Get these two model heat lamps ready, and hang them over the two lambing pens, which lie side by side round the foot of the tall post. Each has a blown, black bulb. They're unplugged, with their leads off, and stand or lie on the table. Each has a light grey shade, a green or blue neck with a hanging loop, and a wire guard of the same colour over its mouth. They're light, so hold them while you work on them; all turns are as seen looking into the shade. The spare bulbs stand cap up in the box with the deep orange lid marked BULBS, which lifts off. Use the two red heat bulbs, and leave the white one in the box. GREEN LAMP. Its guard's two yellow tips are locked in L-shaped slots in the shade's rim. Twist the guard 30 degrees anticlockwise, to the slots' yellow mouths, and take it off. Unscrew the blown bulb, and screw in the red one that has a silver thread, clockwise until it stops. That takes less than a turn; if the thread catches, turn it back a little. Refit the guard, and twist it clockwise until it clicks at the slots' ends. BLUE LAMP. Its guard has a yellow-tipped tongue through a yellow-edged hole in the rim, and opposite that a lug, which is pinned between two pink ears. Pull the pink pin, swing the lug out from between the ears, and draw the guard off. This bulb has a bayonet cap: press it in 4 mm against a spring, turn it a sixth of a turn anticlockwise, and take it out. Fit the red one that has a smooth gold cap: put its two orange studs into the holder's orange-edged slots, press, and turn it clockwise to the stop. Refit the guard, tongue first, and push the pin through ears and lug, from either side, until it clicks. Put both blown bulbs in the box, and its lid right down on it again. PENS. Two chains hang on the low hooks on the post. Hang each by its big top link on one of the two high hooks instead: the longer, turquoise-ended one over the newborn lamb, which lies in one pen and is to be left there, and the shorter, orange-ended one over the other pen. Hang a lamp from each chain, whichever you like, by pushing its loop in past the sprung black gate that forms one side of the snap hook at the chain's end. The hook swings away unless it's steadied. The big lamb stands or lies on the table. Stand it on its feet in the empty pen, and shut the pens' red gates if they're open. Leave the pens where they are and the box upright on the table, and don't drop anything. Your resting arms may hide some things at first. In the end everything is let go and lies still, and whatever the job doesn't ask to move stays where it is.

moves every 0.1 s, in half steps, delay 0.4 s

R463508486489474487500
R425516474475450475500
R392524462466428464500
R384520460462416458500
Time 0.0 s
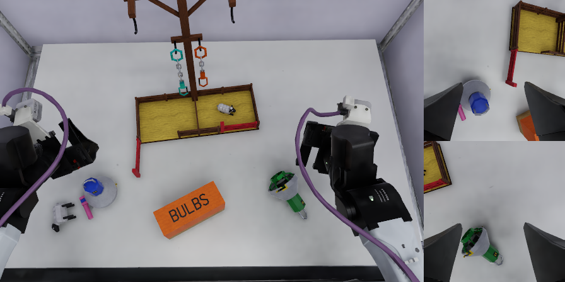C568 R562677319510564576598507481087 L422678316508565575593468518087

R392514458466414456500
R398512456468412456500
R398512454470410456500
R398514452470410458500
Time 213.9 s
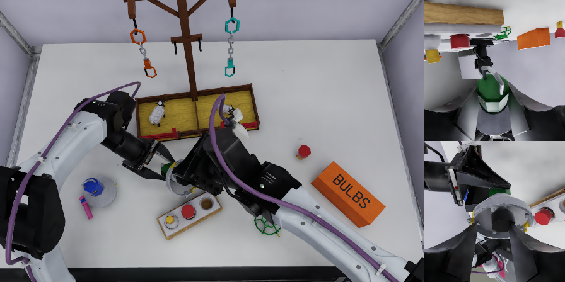C568 R483678305442569543565571474045 L475694307568568472548488587036

R500510498 L504490496
R502508498 L504490496
R502508496 L504490498
R502508496 L504490496
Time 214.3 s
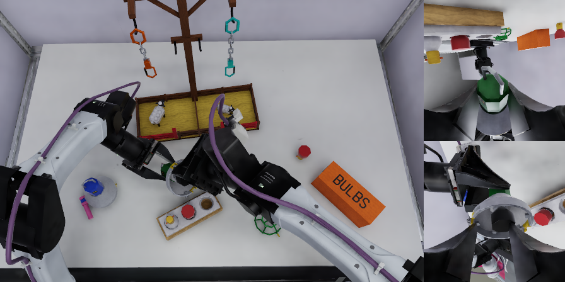C568 R483678305442569543565571474045 L475694307568568472549488587036

R502508496 L504492498
R502508496 L504492498
R502508496 L502492496
R508506494 L502492498
R512504493 L502492498
R517502491 L502492498
R519500487 L502492498
R523500483498500500500 L502492498
R525498481 L502492498
R521494485 L502494498
R515482491 L496504500
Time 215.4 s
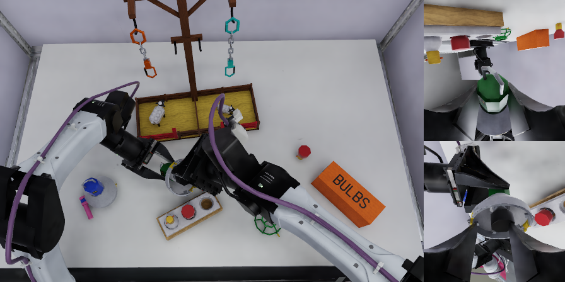C568 R483678305442569543565571473045 L475694307568568472548488587036

R512476495 L492510502504502508490
R514478495 L492510502504502508490
R514478495 L492510502504502508490
R512478495 L492510502504500508490
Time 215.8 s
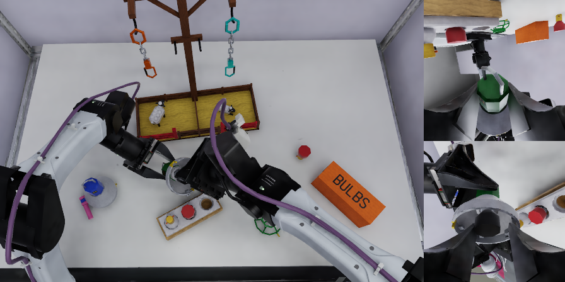C568 R484681303443571542566570472045 L476691307571564471547487587036

R512478493 L492510502504500508490
R508482494 L494512504506500508490
R504488496 L494514504504502508490
R500494500 L496514504502500506490
L498512504
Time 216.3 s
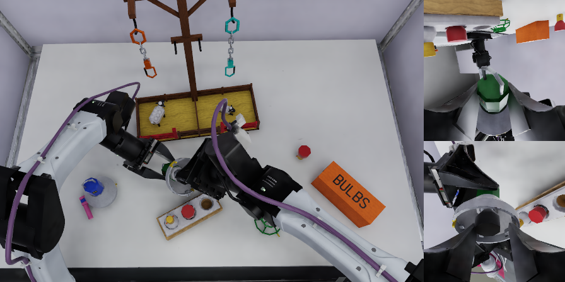C568 R485680303443570542566570472045 L476691307571564471547488587036

R498498504 L500508502
R498498504 L500506502
R498498504 L500506502
R498500504 L502504502
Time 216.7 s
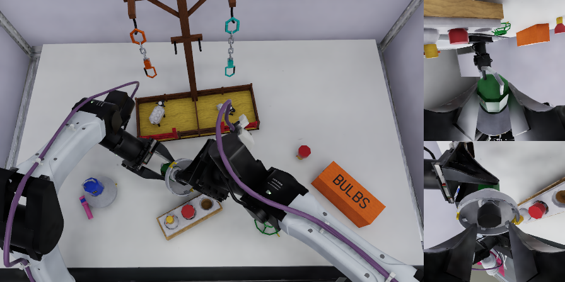C568 R486678302443570542565570472045 L475692307569566472548487587036

R498498504 L502504502
R498500504 L502504500
R496500504
R496498504
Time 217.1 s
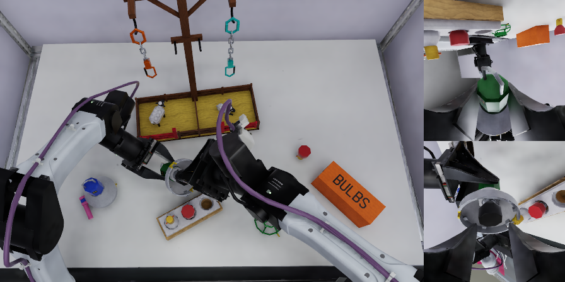C568 R486678302442570542565570472045 L475692307569567472548487587036

R496498504
R496500504
R498500502 L500504498
hold
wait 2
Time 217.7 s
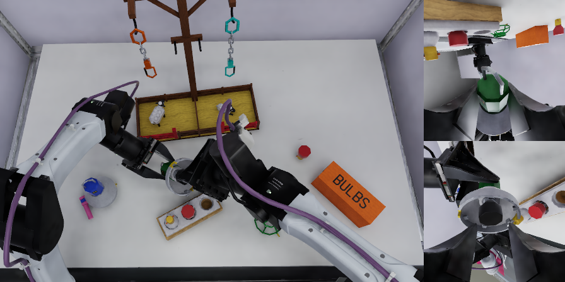C568 R486678302442570542565571473045 L475692307569567473547487587036

hold
R498502504502500500505
R496504508504500500505
R496504506
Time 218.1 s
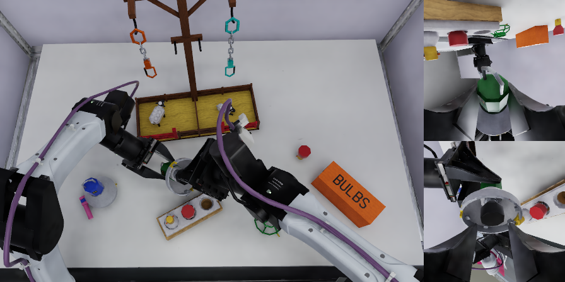C568 R486678302442569543565571473045 L475692307569567473547487587036

R498506504
R500508502
R502510500
R502510500
R502510500
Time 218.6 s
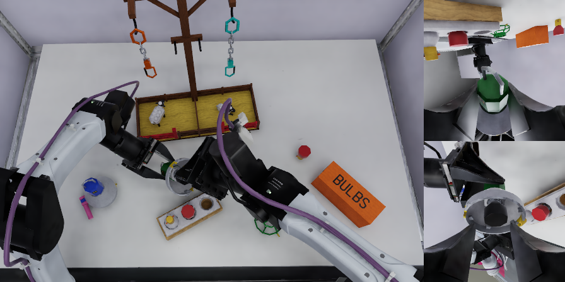C568 R485677303441568544564572474050 L475692307569567472547487587036

R502508500
R502504500
hold
hold
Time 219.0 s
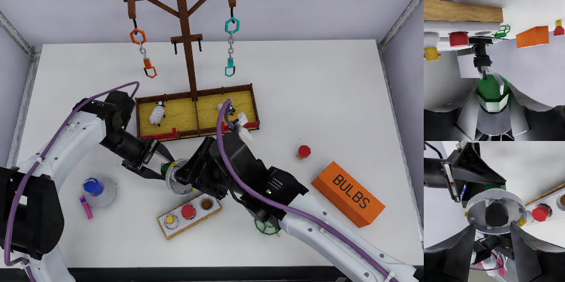C568 R485678303441568544564572474050 L475693307569567472548488587036

hold
R494502502
R490506501
R492508504
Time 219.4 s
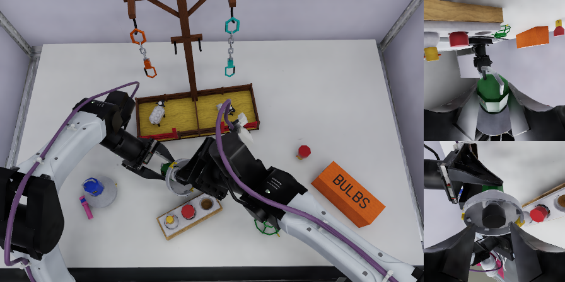C568 R485679303442568544565572474050 L475693307569567472548488587036

R490510505
R488510503
R490508503
R490508501
R488510501
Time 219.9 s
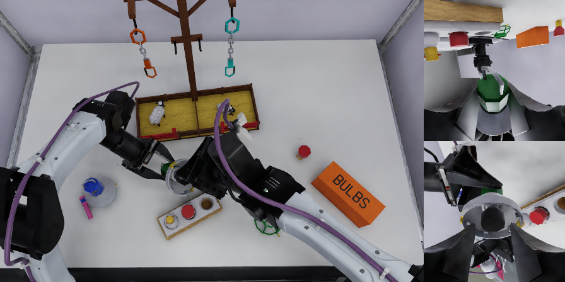C568 R485680304442569544565571474050 L475693307569567472547488587036

R488508501
R490506499
R492502496
R494498496
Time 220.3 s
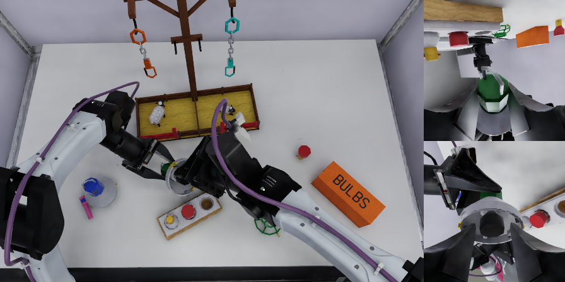C568 R484681305442569544565571474050 L475692307569567472547487587036

R494498494
R494498494
R494498496
R496498498
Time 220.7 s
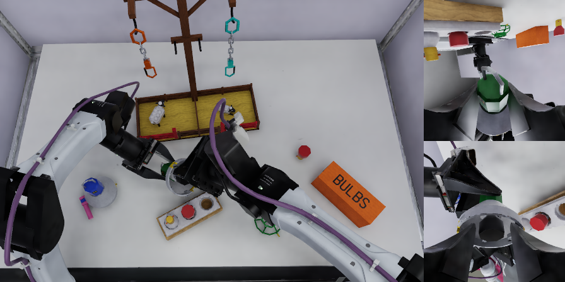C568 R483682305442569545565571474050 L475692307569567472547487587036

hold
hold
hold
R500500500498500502460
R500500500498500500460
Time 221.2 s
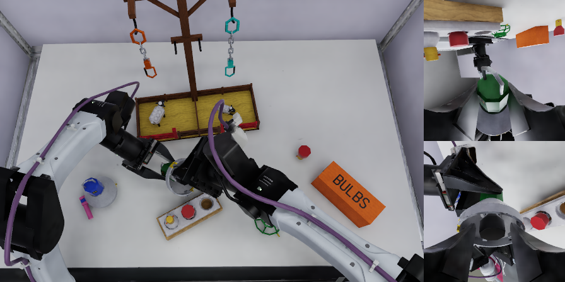C568 R483682305442568544565571475050 L475692307569567472547487587036

R500500500498500500462
R500500500498500500469
R500500500498500500469
R500500500498500500469
hold
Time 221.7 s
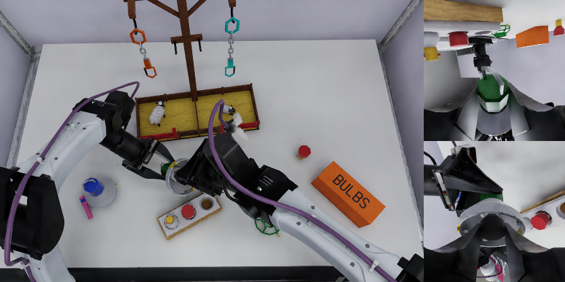C568 R483682305442568544565572474032 L475692307569567472547487587036

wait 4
R498498500523472483490
R498496498546446464490
R498494498567420450490
R496494496579406440490
R498496494588398437490
R498496494590396435490
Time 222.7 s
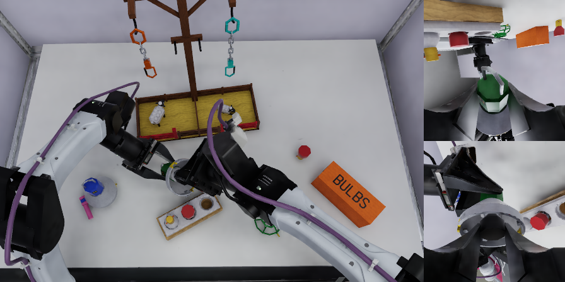C568 R483682305442569544568570478032 L475693307569567472547488587036

R498498492592394433490
R500498492592394433490
R502500492592394431490
R502500494590394431490
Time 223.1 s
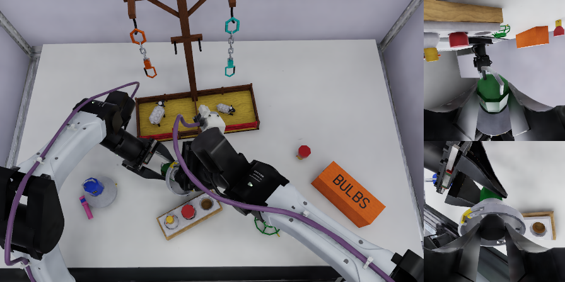C568 R481681305442569543582550529033 L475693307569567472547487587036

R504500494590394431490
R506500492590394431490
R508502492592394431490
R508502492592396431490 L502496500
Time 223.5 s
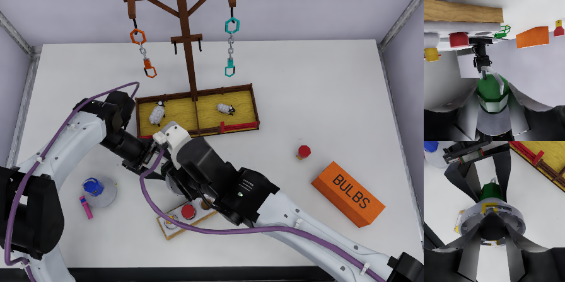C568 R480680304441568544563505577033 L475693307569567472548488587036

R510502493592396431490 L502496500
R510502495592396431490 L502496500
R510502497569422450490 L502496500
R510502497546450466490 L502496500
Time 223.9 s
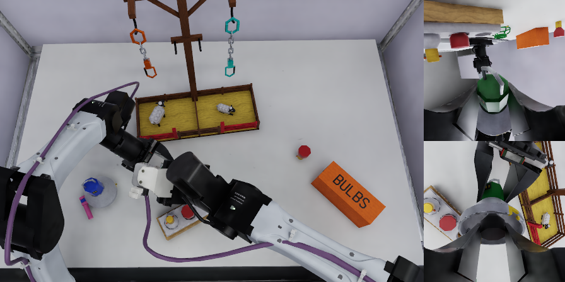C568 R479680302441569542515458590033 L475693307569567472548488587036

R510500499525474481490 L502496498
R508500498515486489490 L500496498
R508500498510492493490 L500496496
R510500497508494494490 L502496496
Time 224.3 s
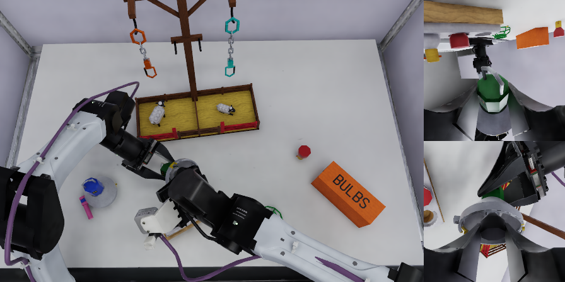C568 R479681300441569541465432564033 L475693307569567472548487587036

R510500497506496494490 L502496496
R508500498 L502496496
R508502498
R508502498
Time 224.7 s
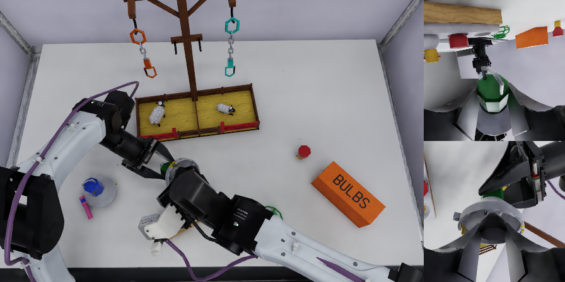C568 R479681300441570541457430557033 L475693308569567473547487587036

R508502500
R506502500
R506504500
R506504500
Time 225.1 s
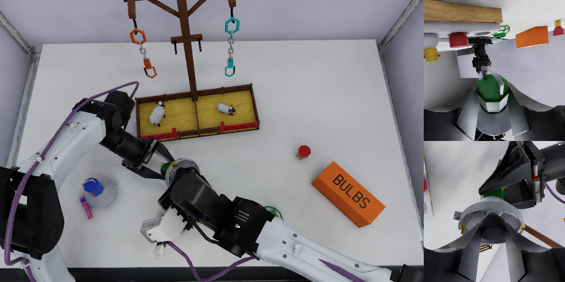C568 R480681300441569542454429554033 L475693307569567472547487587036

R506504500
R504504500
R504504502
R504504500
R504502500
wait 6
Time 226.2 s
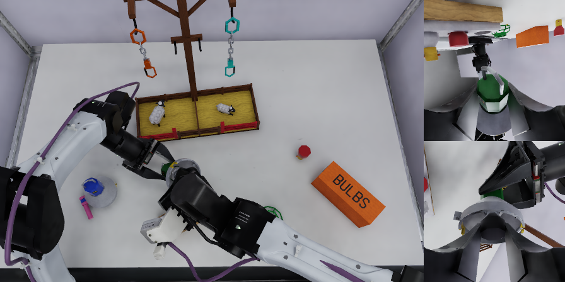C568 R480681300442569542454429554033 L476693307569566472547488587036

R500502500500500500517
R500502500500500500517
R500502500500500500517
R490494501502498506500 L498502506
R486492501502496508500 L500502508
R486492501502496508500 L500502508
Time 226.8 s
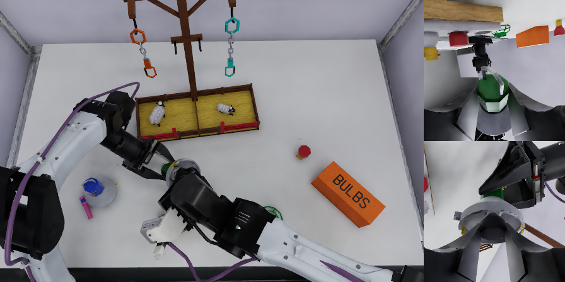C568 R481682300443570542454430555040 L476692307569566471547488587036

R486492501502496506500 L500502508
R496480492502496506500 L500502508
R509468486502498504500 L500502508
R515462487477528525500 L500504506
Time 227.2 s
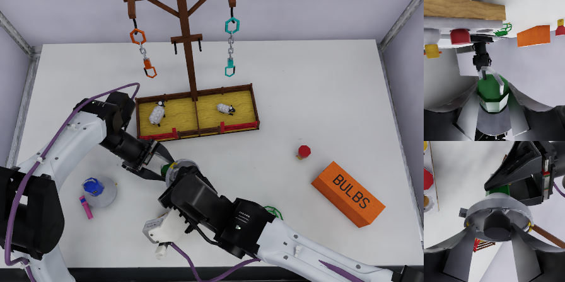C568 R482683299445572542453431556049 L476692306569566470547490587036

R523458487450560543500 L500504504
R516464493427588560500 L498504502
R508464496416602570500
R504470500410608573500
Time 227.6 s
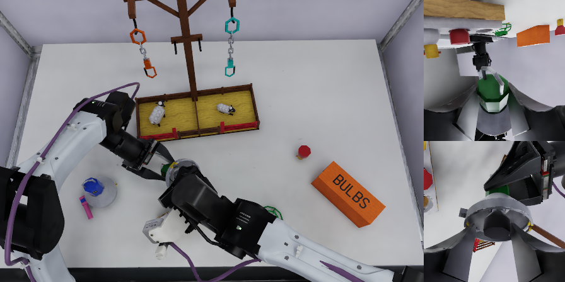C568 R482682299444571543455431556049 L476692306569566471547489587036

R500482498404610575500
R496492498402612575500
R492496498400612575500
R488498497400610577500
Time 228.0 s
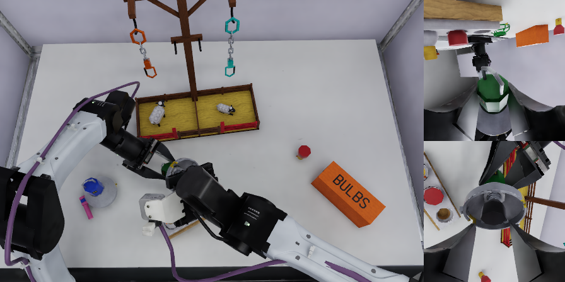C568 R485677299443569544498446584049 L476692307570566472547487587036

R486494501402610577500
R482496505404612579500
R478502505404610577500
R478504503429580558500
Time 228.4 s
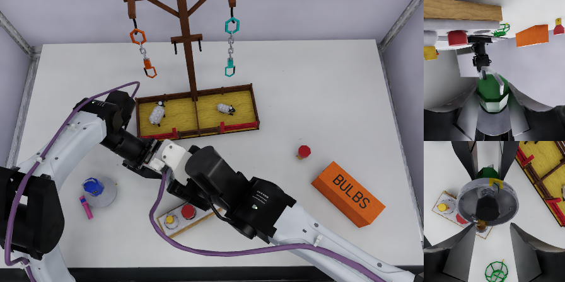C568 R487677301443569544557494582049 L476692307570566472547487587036

R480498503456550538500
R482488505481524523500
R486488507491510514500
R490490507498504508500
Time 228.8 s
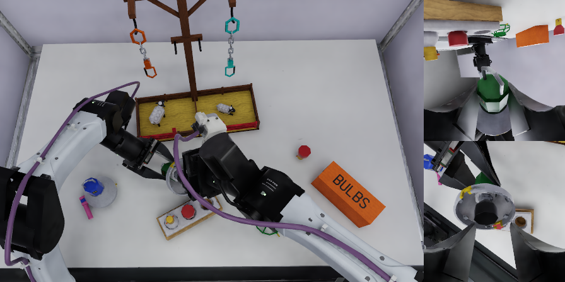C568 R487678302444570544583546533049 L476692307569566472547487587036

R492492508
R493494510
R496496508
R498496506
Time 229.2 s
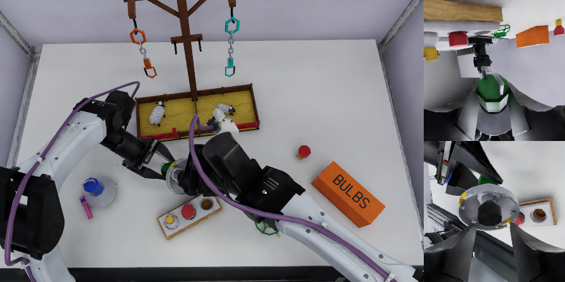C568 R486678301443570543580558513049 L476692307569567472548487587036

R498496504
R498496502
R498496502
R498494502
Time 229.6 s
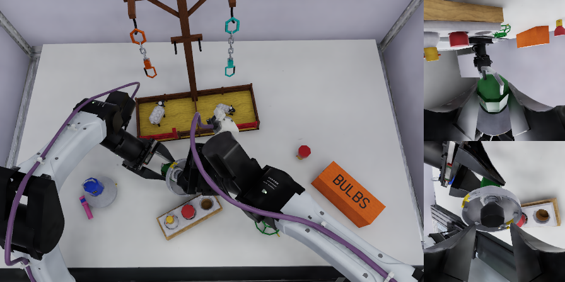C568 R485678302442569543579560512049 L476693307569567472548488587036

R498494502
R498494502
R500496502
hold
hold
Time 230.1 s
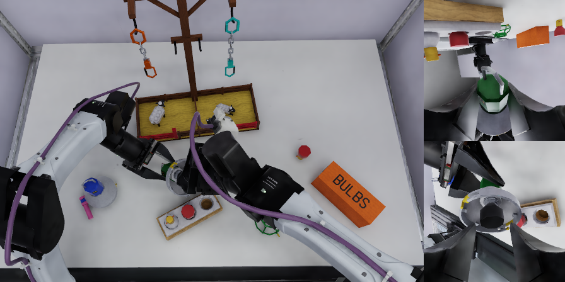C568 R485678302442569543580560512049 L476693307569567472548488587036

hold
R496504502
R490508501
R490508501
R488508503
R490508507
R490504505
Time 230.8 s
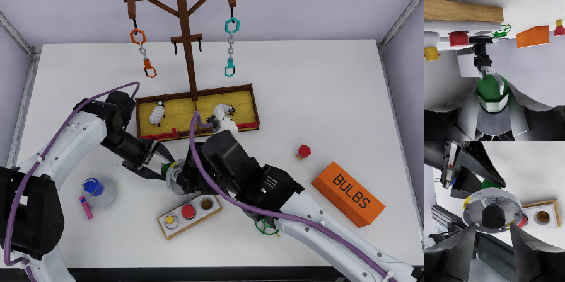C568 R485677302442569543579560512049 L476693307569567472548488587036

R490506505
R488508505
R490506505
R492504504
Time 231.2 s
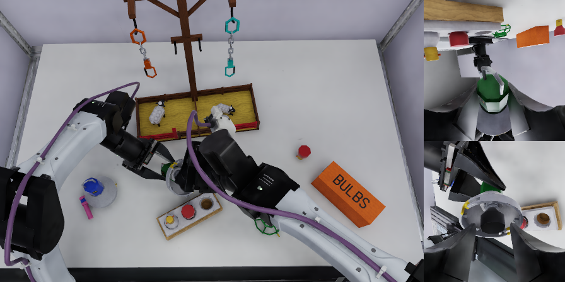C568 R484679303442569543580559512049 L476693307569567472548488587036

R496500502
R496498500
R496498500
hold
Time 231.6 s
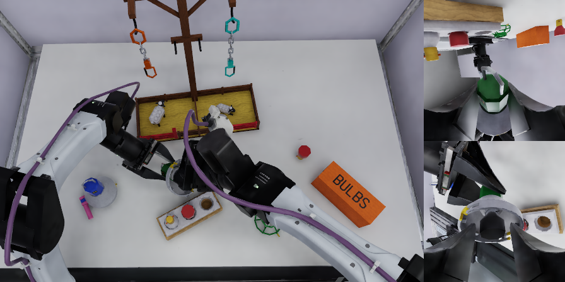C568 R483680304442569543580559512049 L476693307569567472548488587036

hold
R498500498500500500460
R498500498500500500460
R498500498500500500463
R498500498500500500468
R498500498500500500468
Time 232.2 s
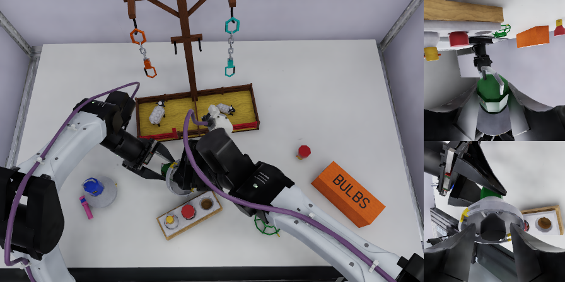C568 R483680305442569543579560512043 L476693307569567472548488587036

R498500498500500500468
hold
hold
hold
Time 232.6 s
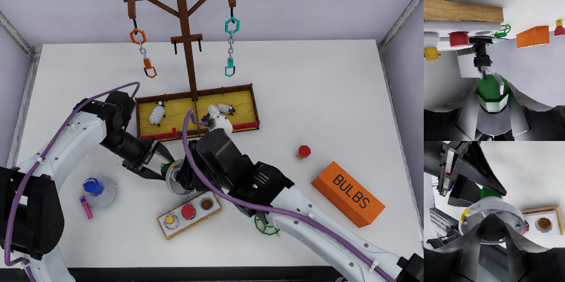C568 R483680305442569544580559512033 L476693307569567472548488587036

hold
R498498498523472483490
R498498496546444466490
R498496496567420450490
R498498496577406440490
R500498496582400436490
